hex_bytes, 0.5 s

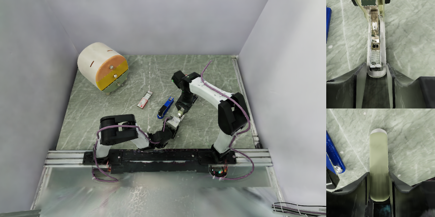R 116 848 429, 7 100 5, 82 -3 -58, 28. L 78 915 372, 56 28 78, 81 2 -59, 29. Camera 936, 1 89 46, 100 -1 0

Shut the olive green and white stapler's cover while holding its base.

7407F8942805860807BEC8038037FE80E8027FBBBF
